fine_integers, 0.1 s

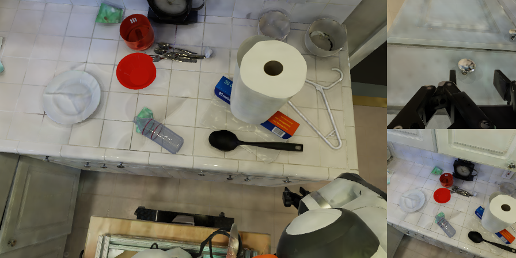R 281 -403 -81, 44 6 -90, -10 99 1, 52. Camera 227 -34 860, 26 3 -97, 10 -100 0
28145,-40266,-8121,-1361,26796,492,5241

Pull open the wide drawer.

29655,-40233,-10599,-1332,26826,460,5517
